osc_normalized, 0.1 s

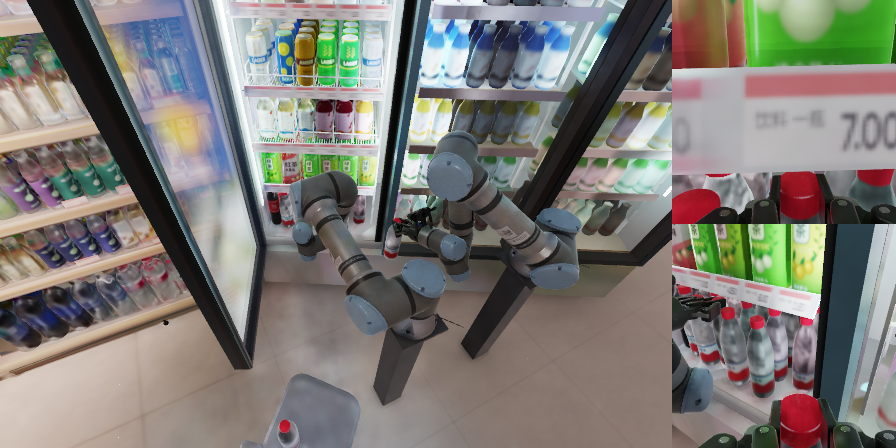R 370 70 202, 90 7 -43, 7 -100 -1, 28. L 772 279 102, 86 -47 -18, -48 -88 0, 27. Camera -378 680 1166, 63 -29 -72, -42 -91 0

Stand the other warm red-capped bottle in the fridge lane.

[0.000, 0.000, 0.000, 0.000, 0.000, 0.000, 0.77, 0.000, 0.000, 0.000, 0.000, 0.000, 0.000, 0.13]
